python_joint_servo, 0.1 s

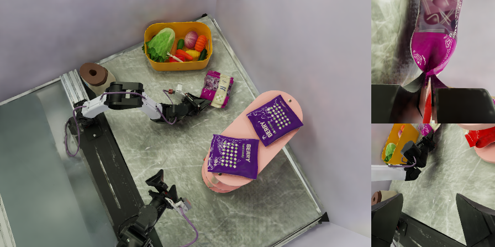R joints 29 35 38 -20 0 43, 218 -148 248, 82 48 -30, 19 -74 -65, 83. L joints -28 135 65 52 -41 -103, 543 126 44, 94 26 -22, 20 9 98, 4. Camera 220 -285 1372, 13 26 -96, 90 -45 0
right.servo_j([0.502, 0.612, 0.663, -0.357, -0.008, 0.749])
right.gripper.move(0.083)
left.servo_j([-0.495, 2.348, 1.138, 0.911, -0.716, -1.795])
left.gripper.move(0.004)

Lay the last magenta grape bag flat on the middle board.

right.gripper.move(0.085)
left.servo_j([-0.493, 2.263, 1.123, 0.849, -0.744, -1.745])
left.gripper.move(0.000)
